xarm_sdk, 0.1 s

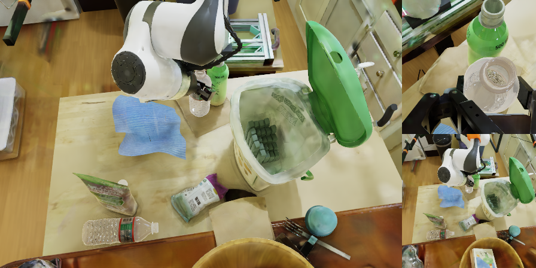R 397 -50 177, -52 34 -78, 60 80 -4, 61. Camera 881 -47 822, -45 0 -89, 1 100 -1
arm.set_servo_cartesian([397.5, -49.9, 176.5, -176.9, -38.3, 141.3])
arm.set_gripper_position(608)

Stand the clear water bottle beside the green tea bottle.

arm.set_servo_cartesian([411.9, -46.1, 158.5, -178.8, -38.5, 140.7])
arm.set_gripper_position(611)
